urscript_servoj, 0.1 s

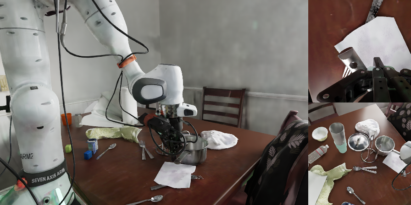R joints -9 0 -21 -153 3 155 -25, 368 -213 93, 2 -1 -100, 12 99 0, 0. Camera -122 -620 443, 69 70 -21, 71 -71 -4
servoj([-0.1624, -0.0079, -0.3621, -2.6717, 0.0560, 2.7038, -0.4338])
rq_move(254)

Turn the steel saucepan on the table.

servoj([-0.1934, 0.0852, -0.3837, -2.5521, 0.1047, 2.6401, -0.5269])
